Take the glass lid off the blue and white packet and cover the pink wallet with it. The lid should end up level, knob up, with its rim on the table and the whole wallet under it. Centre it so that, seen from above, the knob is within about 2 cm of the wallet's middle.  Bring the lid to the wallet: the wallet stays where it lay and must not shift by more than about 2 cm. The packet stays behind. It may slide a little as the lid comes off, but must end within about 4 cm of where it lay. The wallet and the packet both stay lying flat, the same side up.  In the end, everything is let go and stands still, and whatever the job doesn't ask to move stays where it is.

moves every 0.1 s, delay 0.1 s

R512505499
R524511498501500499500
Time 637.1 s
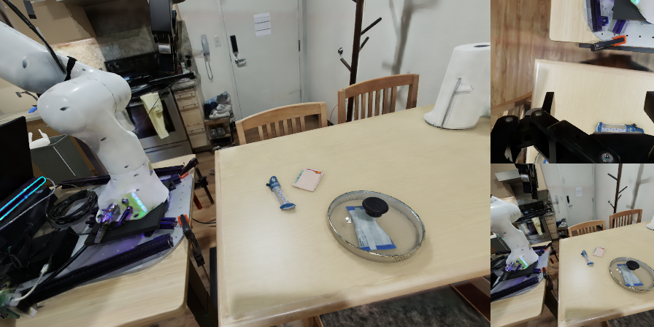C532 R463515352481596479474516595090e358452379

R548521497503500497500
R566530495504500497500
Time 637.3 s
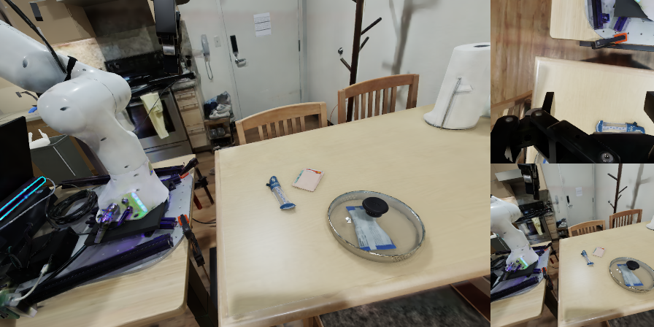C532 R466516351482596479474516595090e359451378

R578535495505501497500
R585537495506501498500
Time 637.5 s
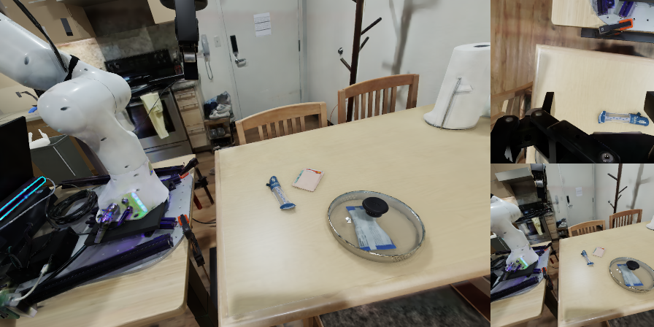C532 R474521351485597480473515595090e366448378

R587538495506502498500
R588538495506502498500
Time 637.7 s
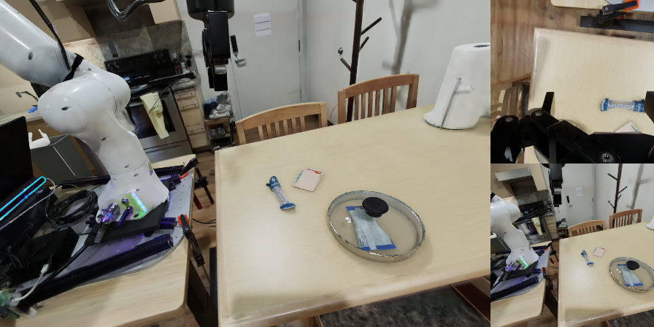C532 R488528350487598483474513596090e379443377

R588539494506501497500
R588540493505500497500
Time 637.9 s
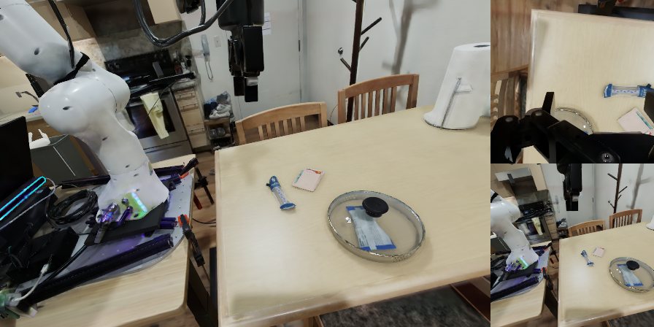C532 R497532350488598486475511596090e388441377

R587541492505500497500
R586543492505500497500
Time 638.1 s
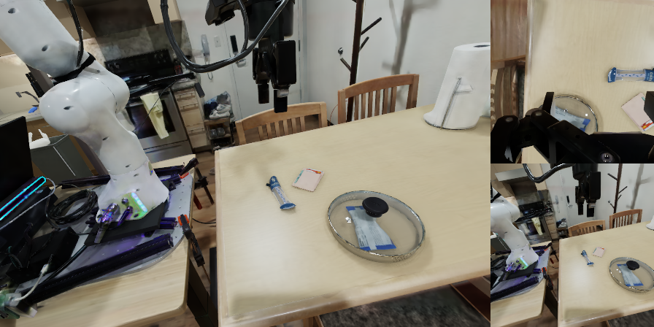C532 R509539349491599488476509597090e400441377

R585545492505499497500
R585547491505499497500
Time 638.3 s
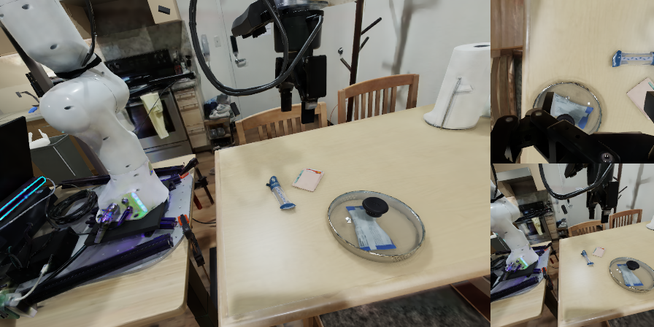C532 R520545349492599491476507597090e412442378

R583551491505499497500
R582554490504499496500
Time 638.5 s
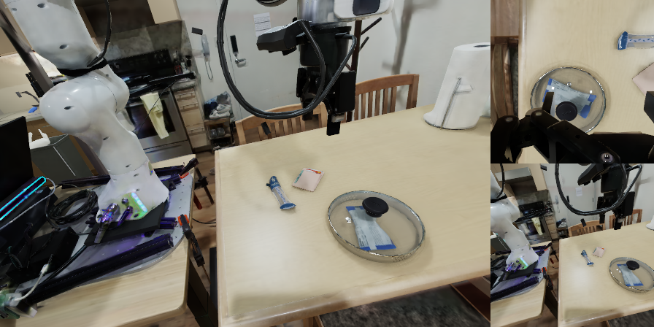C532 R533554348494600494476504597090e427445379

R578559490504499496500
R574563489504499496500
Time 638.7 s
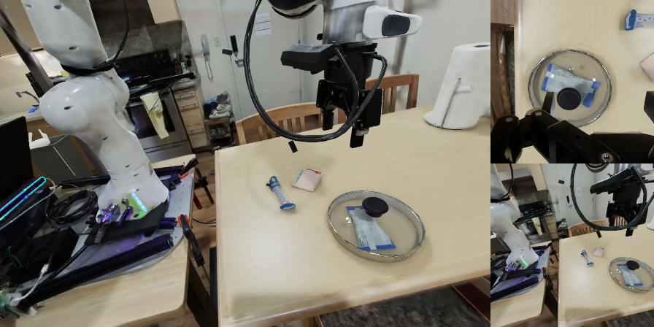C532 R541560348496600496476503597090e436449380

R563564491504498497500
R553563493504498497500
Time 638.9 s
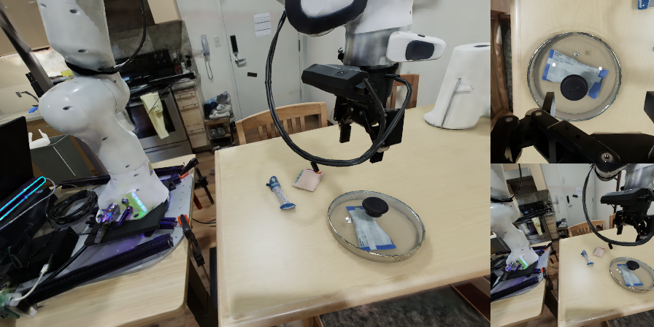C532 R550569347497600497477502597090e446455380

R539553495503499497500
R527543497502499498500
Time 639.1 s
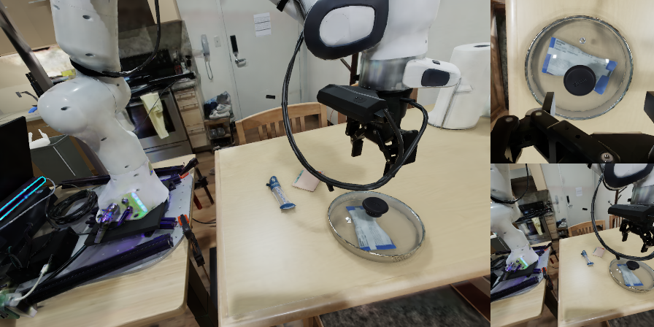C532 R557581346498600499476501597090e455462379

R518524499
R513510500
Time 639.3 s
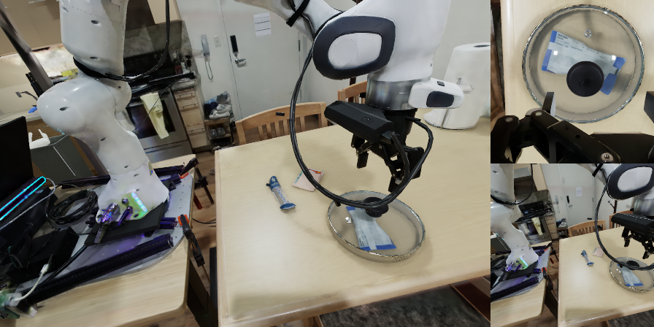C532 R559586345498600499476501597090e458465379

R510500501502499498500
R509497501502499498500
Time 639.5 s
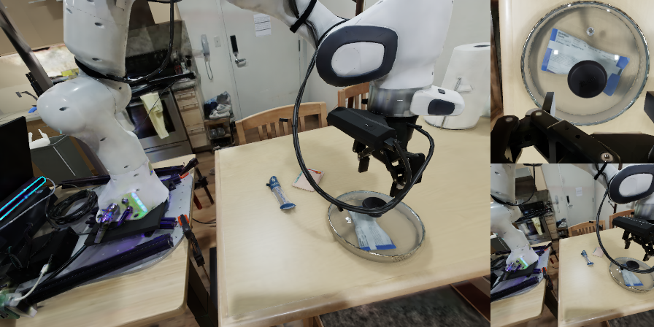C532 R560588345498600498476501597090e460467378

R507497501502499498500
R505499501502499498500
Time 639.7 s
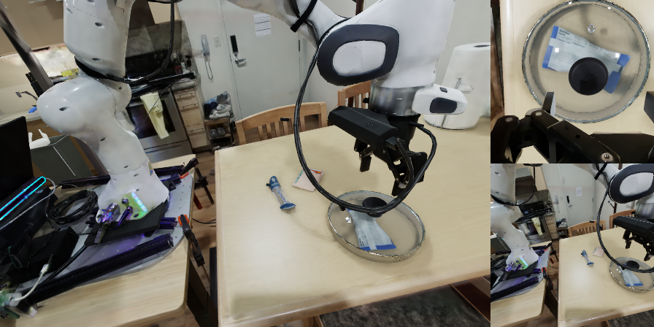C532 R561587345499600498476501597090e460467378

R504500501
R502501500
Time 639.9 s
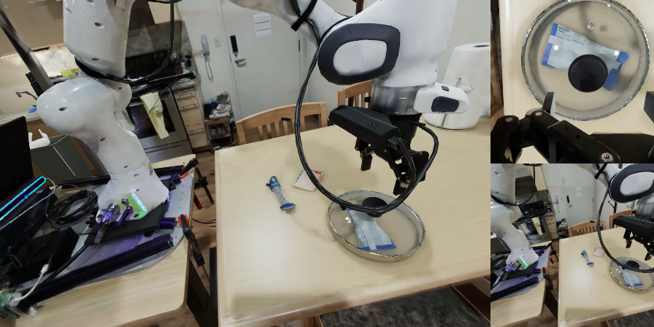C532 R562587345499600499476501597090e460467378

hold
hold
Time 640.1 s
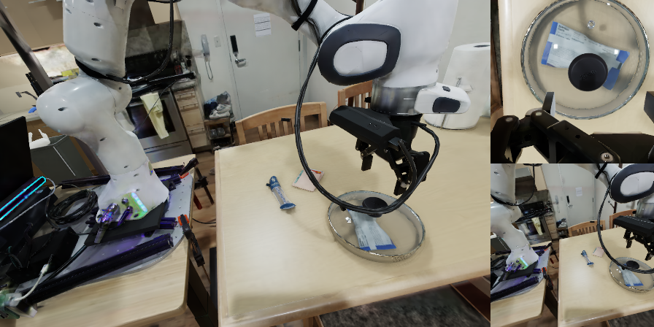C532 R562587345500600500475500597090e460467378

hold
hold
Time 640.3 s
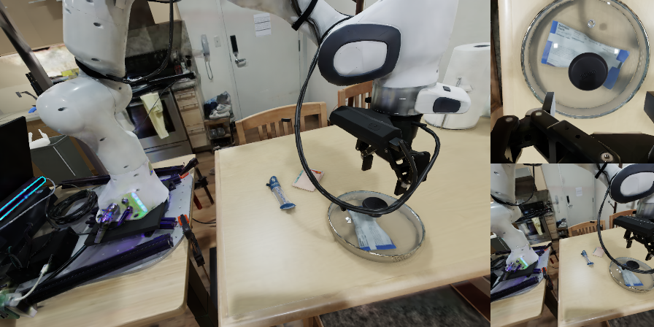C532 R562587345500600500475500597090e460467378

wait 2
R498512497
R496524494
R495537494
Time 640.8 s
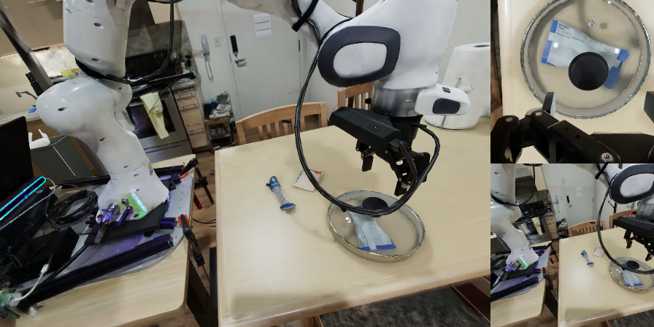C532 R562588345500600500475500597090e460468377

R494546495
R495543497
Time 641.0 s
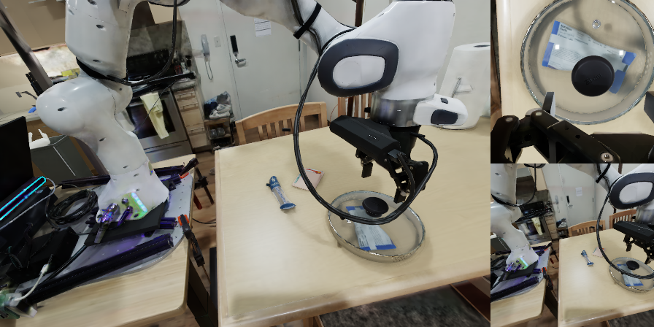C532 R562595344500600500475500597090e463471377

R496536499
R498523500
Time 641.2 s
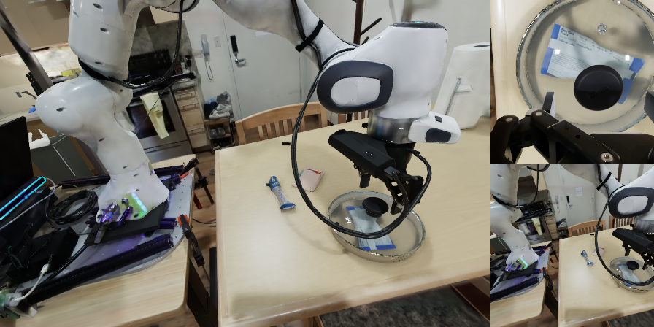C532 R561602343500600500475500597090e465473376

R499512501
R500504501
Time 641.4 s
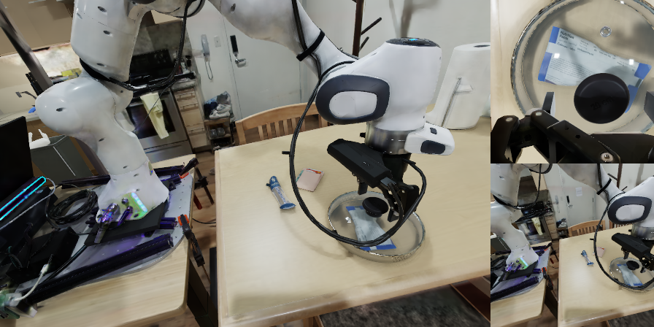C532 R561605343500600500475500597090e466475376

hold
hold
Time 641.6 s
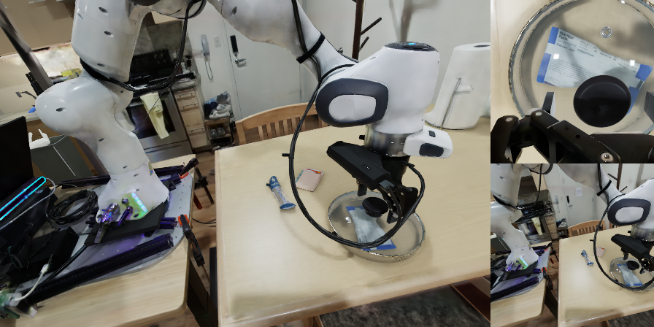C532 R561605344500600500475500597090e466475376

hold
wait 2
R500498500501500500460
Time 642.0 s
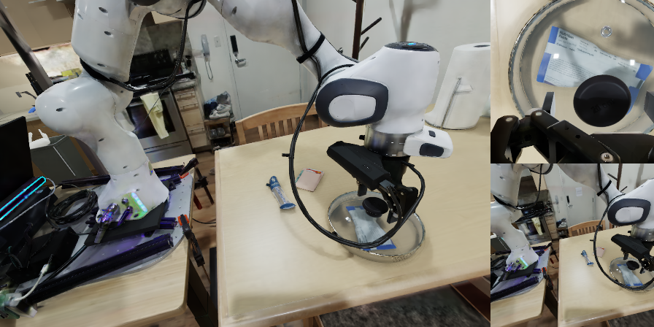C532 R561605344500600500475500597090e466475376

R500498500501500500460
R499498500500500500460
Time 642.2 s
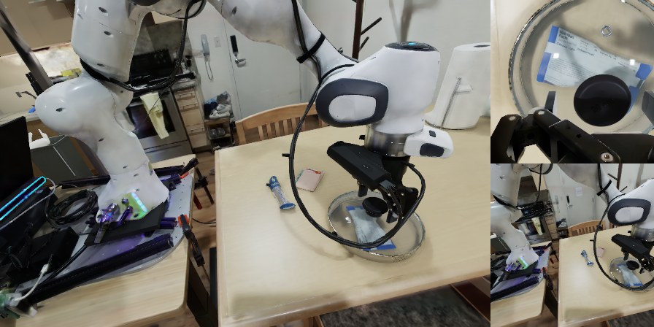C532 R561605343500600500475500597077e466475376

R499499500500500501460
R499499501500500501460
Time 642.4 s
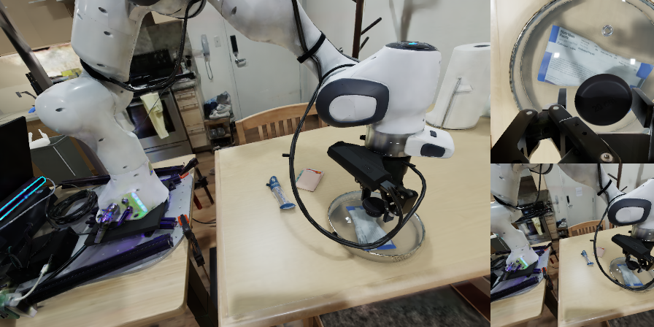C532 R561605343500600500475500597063e466475376

R498499501500500501460
R498499500500500501460
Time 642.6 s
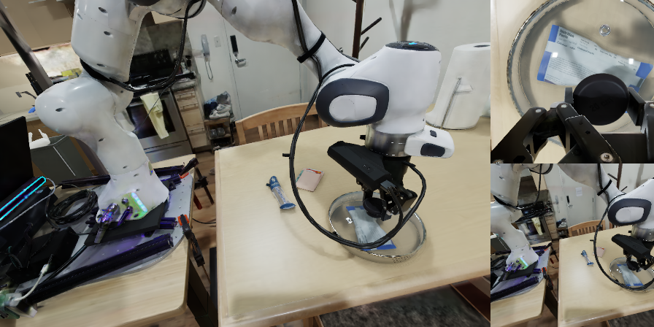C532 R561605343501600500475500597056e466475376

R498499500500500501460
R498499500500500501460
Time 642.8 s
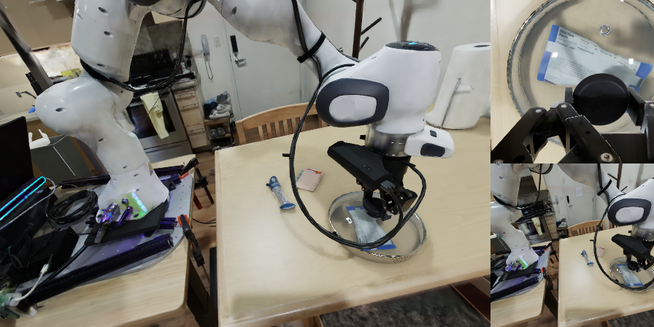C532 R561605343501600500475500597056e466475376

R498499500
R498499500
R498499500
R498499500
hold
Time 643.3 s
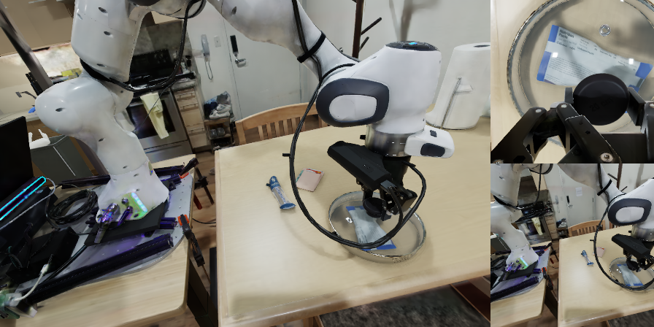C532 R561605344500600500475500597056e466475376

hold
hold
